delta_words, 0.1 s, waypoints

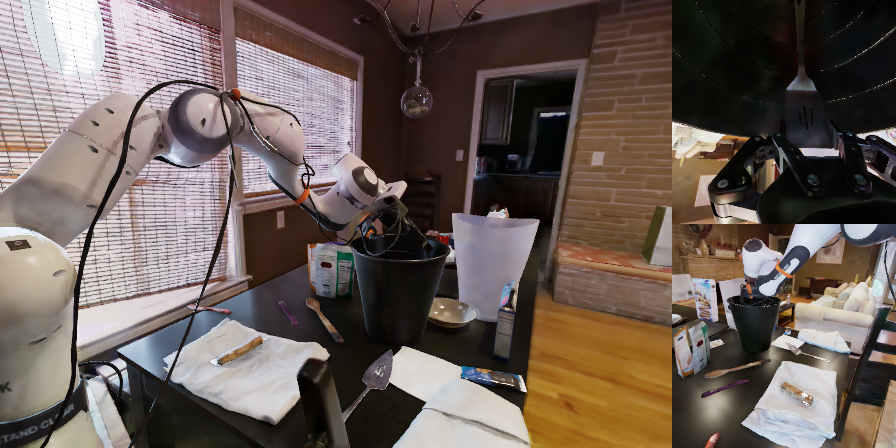R 263 262 911, 73 69 0, 0 0 100, 55. Camera 533, 0 22 98, 100 -1 0

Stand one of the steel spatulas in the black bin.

R left 1 near 2 tipaway 0 close 40
